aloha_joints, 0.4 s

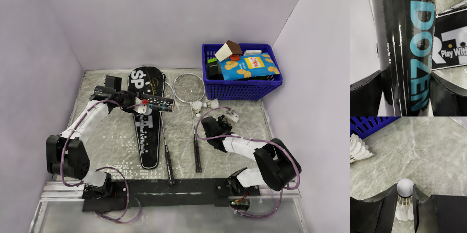R joints 32 79 28 1 63 48, 299 -283 83, 72 -60 -34, -65 -76 -3, 22. L joints -12 86 69 -32 31 91, 388 164 190, 44 -62 -65, -73 17 -66, 65. Camera -173 8 949, 52 -3 -85, -2 -100 2
[-0.216, 1.502, 1.205, -0.564, 0.537, 1.588, 0.78, 0.560, 1.376, 0.492, 0.014, 1.097, 0.839, 0.26]

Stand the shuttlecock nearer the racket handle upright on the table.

[-0.216, 1.502, 1.205, -0.564, 0.537, 1.588, 0.29, 0.593, 1.511, 0.305, 0.779, 1.254, 0.398, 0.00]
